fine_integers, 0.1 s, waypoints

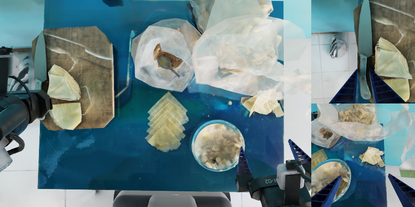R 246 -215 93, 80 14 -58, 16 -99 -1, 103. L 360 301 65, 36 0 -93, 5 -100 2, 26. Camera 305 -2 870, 4 4 -100, 1 -100 -4
24558,-21500,9342,-27094,-2075,-13971,10340,35969,30081,6543,30745,848,5701,2564

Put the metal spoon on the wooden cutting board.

24558,-21500,9342,-27094,-2075,-13971,10340,35831,30056,6471,30815,845,5623,2328
